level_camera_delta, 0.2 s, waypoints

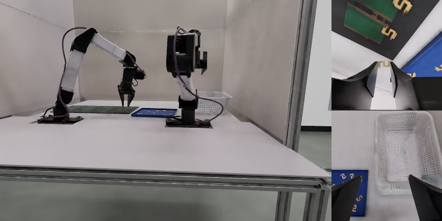R 149 -11 1114, 14 43 89, 99 0 -16, 94. L -229 173 1115, -20 96 21, 92 11 38, 27. Camera 226, 0 18 98, 100 0 0

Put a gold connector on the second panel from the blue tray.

R499500500500499500499 L475485532507522491493
